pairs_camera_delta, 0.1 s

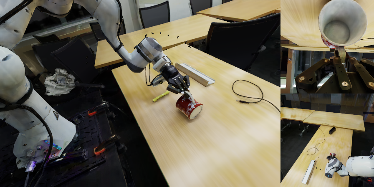R 223 7 602, 52 79 -32, 85 -45 27, 13. Camera 558, -17 -73 -67

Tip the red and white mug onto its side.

position x=+9 y=-9 z=+3 rotation rx=-1.3 ry=-0.9 rz=-1.6 grip=-13
